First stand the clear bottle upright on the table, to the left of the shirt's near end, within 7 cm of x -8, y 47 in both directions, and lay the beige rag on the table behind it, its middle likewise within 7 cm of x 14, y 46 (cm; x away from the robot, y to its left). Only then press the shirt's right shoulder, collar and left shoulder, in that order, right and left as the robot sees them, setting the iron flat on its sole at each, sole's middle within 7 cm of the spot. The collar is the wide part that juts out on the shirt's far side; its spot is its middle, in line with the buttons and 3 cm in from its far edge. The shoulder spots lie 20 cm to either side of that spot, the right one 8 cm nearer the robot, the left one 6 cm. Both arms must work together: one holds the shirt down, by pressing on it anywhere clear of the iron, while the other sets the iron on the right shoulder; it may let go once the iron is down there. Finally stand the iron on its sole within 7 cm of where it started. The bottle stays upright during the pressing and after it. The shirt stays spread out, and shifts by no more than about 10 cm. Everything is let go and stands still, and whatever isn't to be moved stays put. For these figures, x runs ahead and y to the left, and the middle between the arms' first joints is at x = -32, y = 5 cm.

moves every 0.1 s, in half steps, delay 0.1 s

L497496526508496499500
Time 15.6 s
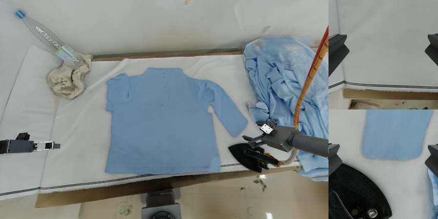C572 R613660276497595530569480569083e663615243 L379659253500600502599500513082e343612222

L495490554516492498500
L491486588526488499500e479476490
L489482611534486497500e477474488
L481476629538484498500
L484476635541482496500
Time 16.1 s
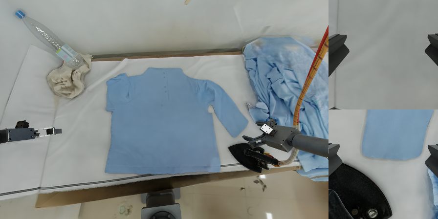C572 R613660276497595530569480569083e663615243 L378656277501597526597493522082e342610220

L482478637543482496500
L478480637541482496500
L474484634538484498500
L472488634538484498500
L468492634536484498500
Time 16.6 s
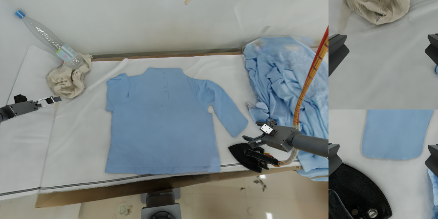C572 R613660276497595530569480569083e663615243 L373651313498581559592479532082e343615219

L465494631536484498500
L461498631536486498500
L457502630534486497500
L455504628534486497500
L457502626532488499500
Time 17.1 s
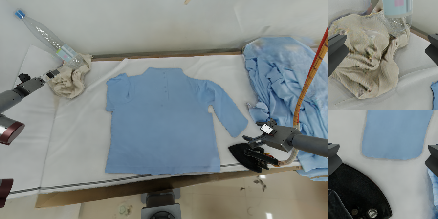C572 R613660276497595530569480569083e663615243 L363651348490558581586464536082e351622221

L460502615528488499500
L465496609528490499500
L474496580522492500500
L484496557516494502500
L493494529508498501500
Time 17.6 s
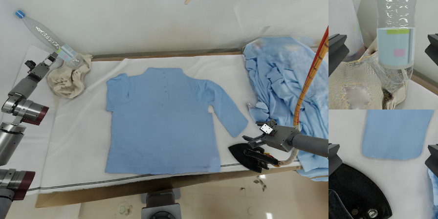C572 R613660276497595530569480569083e663615243 L355653371482541590582456536082e361626227

L497492508
L494492501
L494494501
L494494501
L494494501
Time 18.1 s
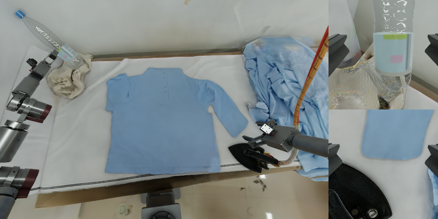C572 R613660276497595530569480569083e663615243 L355653373483540590582455536082e364626229

L496498500
hold
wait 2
L507510509500502498500
L514522520498504496500
L521530526499506494500
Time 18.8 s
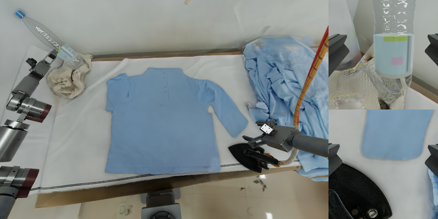C572 R613660276497595530569480569083e663615243 L355655374484540590582454535082e365626230

L527532531499506492500
L525528527499506492500
L522520522501504494500
L511510511
L506502503
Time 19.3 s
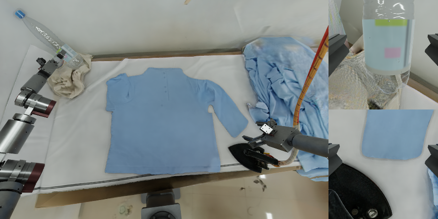C572 R613660276497595530569480569083e663615243 L360662380489542590581451532082e370623235

hold
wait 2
L503510510498502500500
L504520521496502500500
L505516527
L509514529498500498500
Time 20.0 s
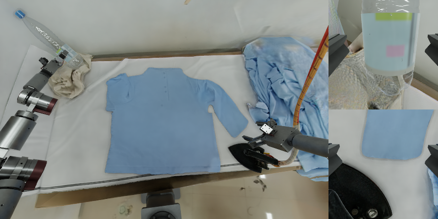C572 R613660276497595530569480569083e663615243 L359665383490543590581451532082e375620240

L509512527
L506510523
L510502519
L515494516503500494500
L511490513502502496500
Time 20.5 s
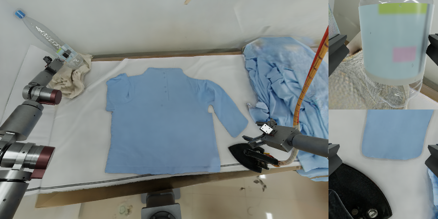C572 R613660276497595530569480569083e663615243 L360669387491544589581451532082e385610248

L503496510502504496500
L499498508
L496496504502500496500
L498500504
L500502504500500500460
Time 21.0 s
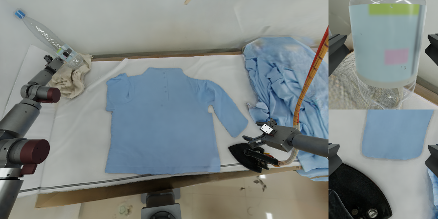C572 R613660276497595530569480569083e663615243 L361668389494543590581449530082e383608250

L500502504500500502460
L498500504500500502460
L498502502500500502460
L500500502500498498460
L500500502500498498460
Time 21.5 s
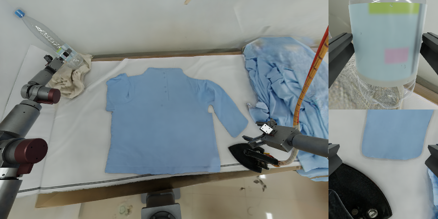C572 R613660276497595530569480569083e663615243 L361668389494543590581450530070e382610249

hold
hold
hold
hold
hold
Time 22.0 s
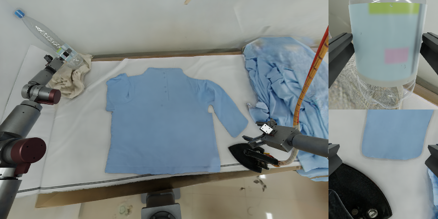C572 R613660276497595530569480569083e663615243 L361669389494543590581450530070e382611249

hold
hold
L486494495500498502490
L501490492500500500490
L516484485
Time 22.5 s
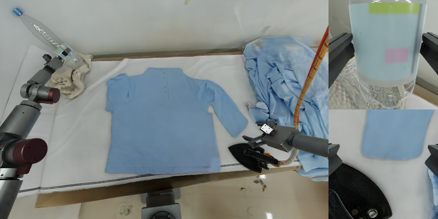C572 R613660276497595530569480569083e663615243 L361665389493542590582450529070e383615246

L514486479
L504486476
L500482476
L500480476
L501478472
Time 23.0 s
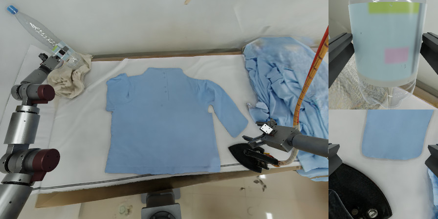C572 R613660276497595530569480569083e663615243 L363659384494542590581449529070e384625241

L501472470
L499470466
L500466462
L497470466
L495476471
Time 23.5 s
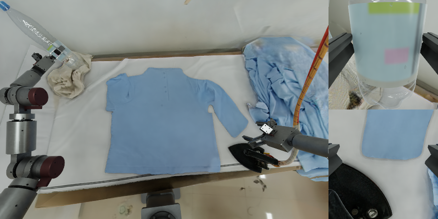C572 R613660276497595530569480569083e663615243 L366650376495543590581449529071e384631236

L492488483
L489498493
L488502497
L486500497
L486500499
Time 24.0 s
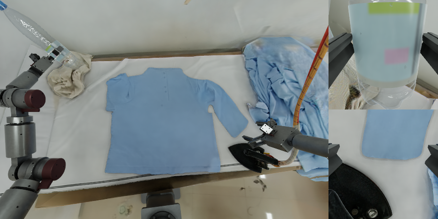C572 R613660276497595530569480569083e663615243 L367648374495543590581449529071e384632235

L486502499
L492500499
L494498499
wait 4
L512496479505506507490
L522492458509512513490
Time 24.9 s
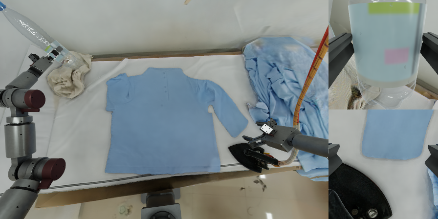C572 R613660276497595530569480569083e663615243 L366646373494541591582450527071e383635230

L535500427514520522490
L548496406519524526490
L550510386520526524490
L553512377522528524490
L545520370520526518490
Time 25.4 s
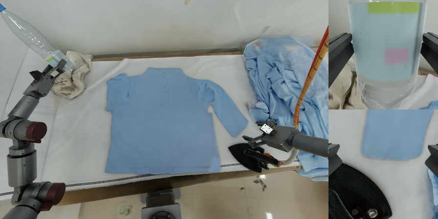C572 R613660276497595530569480569083e663615243 L378643349508522597595467499071e375647204

L543524368519526514490
L536532367515524510490
L532538366512524505490
L527542370510522503490
L523542368508520501490
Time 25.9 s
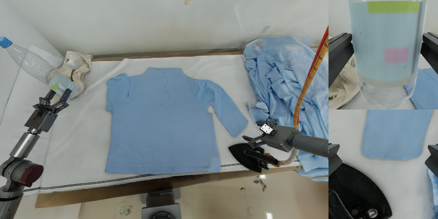C572 R613660276497595530569480569083e663615243 L388647316529506596594477473071e359643168

L521542367506518501490
L524542366506516503490
L524540366506514505490
L526536366507512507490
L526532366507510509490
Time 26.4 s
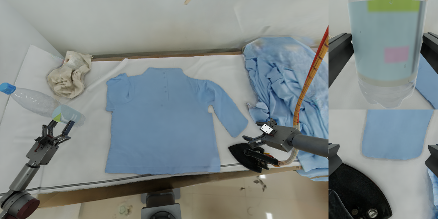C572 R613660276497595530569480569083e663615243 L396655279542499591589483458071e348623144

L526528366507510509490
L525528368507508509490
L523526370507506509490
L523526368507506507490
L521526367507508507490
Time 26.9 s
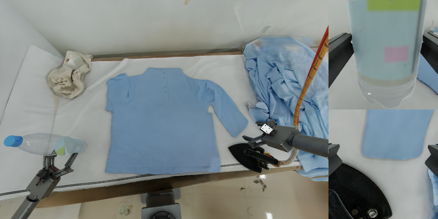C572 R613660276497595530569480569083e663615243 L401660248548495587587494451071e350614132

L518526381505508507490
L517524391503506506490
L511528427
L506534456500502500490
L502530482
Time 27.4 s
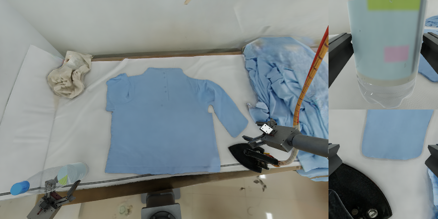C572 R613660276497595530569480569083e663615243 L405669224553495585585499447071e355612127

L502526498
L502514502
hold
hold
hold
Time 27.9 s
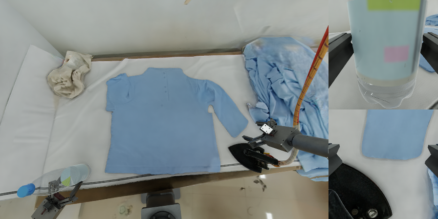C572 R613660276497595530569480569083e663615243 L405671224553494585585500447071e356615128

L500500500500500500514
L500500500500500500512
L500500500500500500510
hold
hold
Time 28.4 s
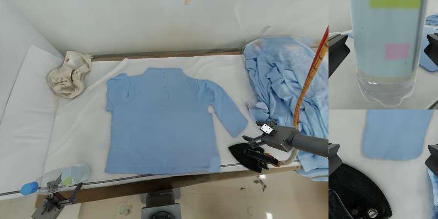C572 R613660276497595530569480569083e663615243 L405671224553494585585499447081e356615128

hold
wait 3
L488498483
L477496466
L469496451
L461496444
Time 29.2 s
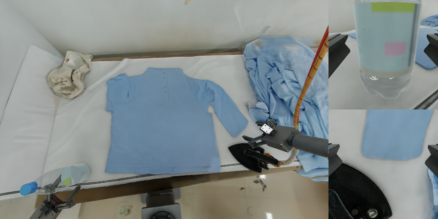C572 R613660276497595530569480569083e663615243 L402670218553494585585499447081e354612128

L428498453493496511500
L397498466486490521500
L386504511482490522500
L392512551480490520500
L416512592480494516500
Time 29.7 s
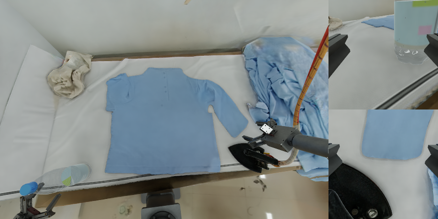C572 R613660276497595530569480569083e663615243 L377671217546511588588506453081e348600128

L444512613481496512500
L469508626483496508500
L483508633483496506500
L495506630483496504500
L504500635485496505500
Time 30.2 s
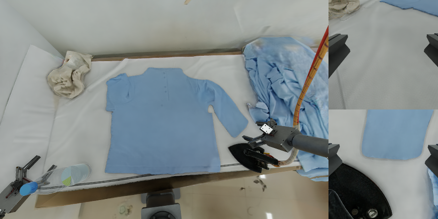C572 R613660276497595530569480569083e663615243 L369675249541530586590504456081e337595137

L512496636485496505500
L516492638484494502500
L518486639484492502500
L520480639485492505500
L520474639485490505500
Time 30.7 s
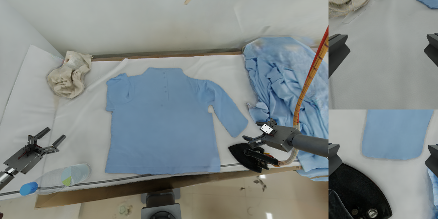C572 R613660276497595530569480569083e663615243 L372676283534546582593500462081e333606154

L522470643486490503500
L514466640485488505500
L512454644485484507500
L502446643485480507500
L496440644483480506500
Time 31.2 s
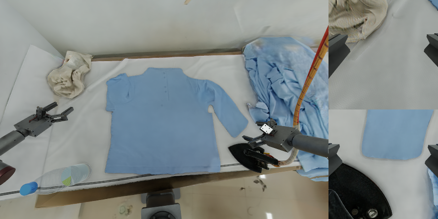C572 R613660276497595530569480569083e663615243 L375671316520562575597497476081e337619189

L478432638479474506500
L467422631478468504500
L460432596474468503500
L467434571474472501500
L475450546480480500500
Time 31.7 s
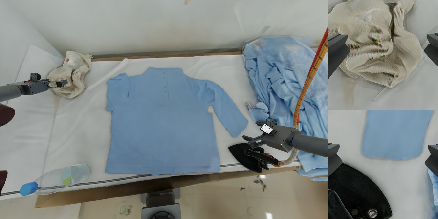C572 R613660276497595530569480569083e663615243 L364660342498581558600500504081e350612228

L487460533488486499500
L492480517494492499500
L503490506
L504498500
L500500500
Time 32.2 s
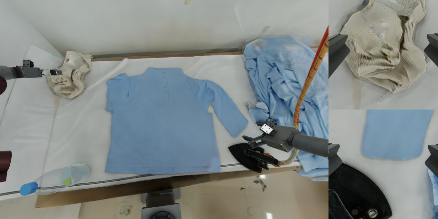C572 R613660276497595530569480569083e663615243 L362655346494584554599500510081e358603240

hold
L502518502500502500500
L503536506502504500500
L503560510500506498500
L503572514500506498500
L502566518
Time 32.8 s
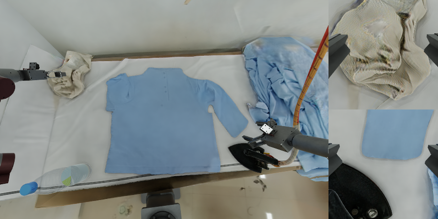C572 R613660276497595530569480569083e663615243 L363665349497583555600499506081e360606239

L502560520
L504546521
L502538518
L501514510500500500481
L504496502500500500480
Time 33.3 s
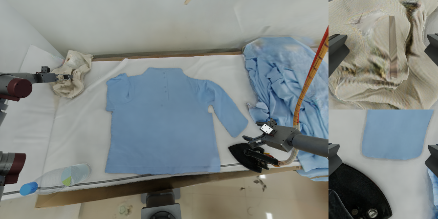C572 R613660276497595530569480569083e663615243 L363675354497583555600500506078e364608241

L502488500500500500464
L500486500498500500475
L500486500498500500464
L502488500500500500475
L502494500500500500465
